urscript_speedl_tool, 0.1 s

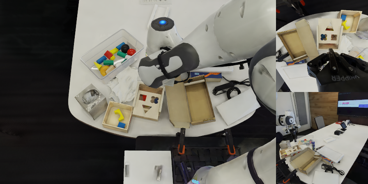R 78 765 438, 1 100 -1, -98 1 19, 1. Camera 1008, 1 89 45, 100 -1 0

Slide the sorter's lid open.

speedl(in_tool([-0.006, 0.021, 0.017, 0.00, 0.00, 0.00]), a=5)
rq_move(255)
